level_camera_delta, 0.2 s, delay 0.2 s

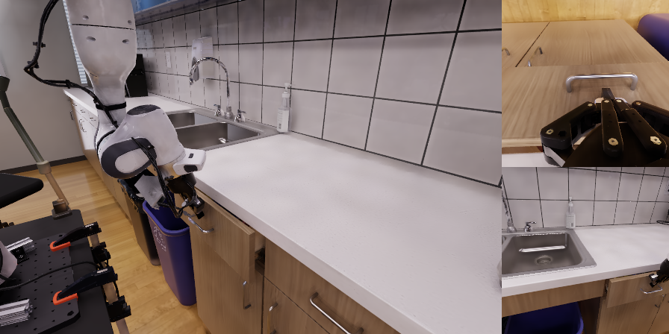R -150 430 678, 27 94 22, -63 -1 78, 0. Camera 339, 0 38 92, 100 -1 0

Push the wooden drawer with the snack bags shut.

R519500510506499493501
